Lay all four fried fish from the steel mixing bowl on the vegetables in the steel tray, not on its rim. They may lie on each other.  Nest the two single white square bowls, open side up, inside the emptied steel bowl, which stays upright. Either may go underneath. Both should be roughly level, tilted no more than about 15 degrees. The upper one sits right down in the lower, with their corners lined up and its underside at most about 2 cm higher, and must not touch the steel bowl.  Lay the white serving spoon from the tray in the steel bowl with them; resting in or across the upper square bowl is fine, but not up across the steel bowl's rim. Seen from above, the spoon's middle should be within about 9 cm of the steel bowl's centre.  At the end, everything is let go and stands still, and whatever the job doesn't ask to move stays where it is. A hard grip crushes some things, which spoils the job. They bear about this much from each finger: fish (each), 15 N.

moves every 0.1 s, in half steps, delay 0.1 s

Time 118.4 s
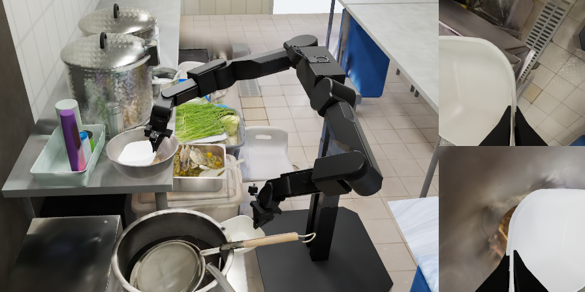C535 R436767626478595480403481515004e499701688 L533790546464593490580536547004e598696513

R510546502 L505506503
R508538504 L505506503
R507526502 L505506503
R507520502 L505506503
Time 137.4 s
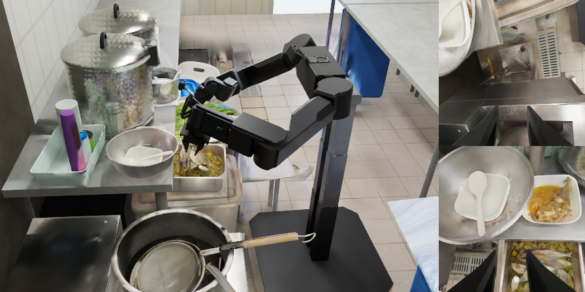C535 R462745662431569480489518598031e513733735 L475739589476596513595526483029e541688535

hold
hold
hold
hold
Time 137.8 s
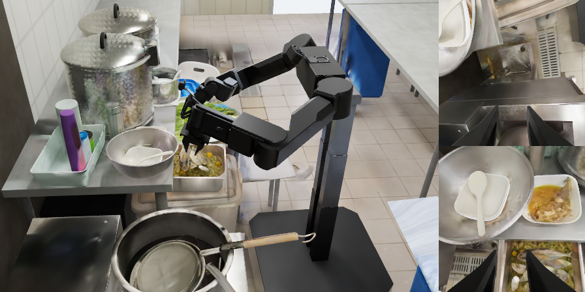C535 R462745662431569480489518598031e513733735 L475739589476596513595526483029e541688535

done
